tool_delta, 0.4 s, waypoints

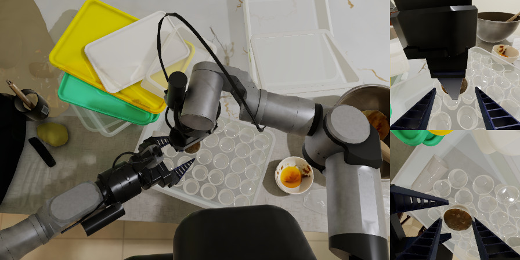R -11 953 192, -15 98 -9, 83 17 53, 52. L -27 951 179, 80 31 51, 54 0 -84, 69. Camera 1068, 0 97 23, 100 0 0

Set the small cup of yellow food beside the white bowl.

R490553491500499493497 L488501412500500500501
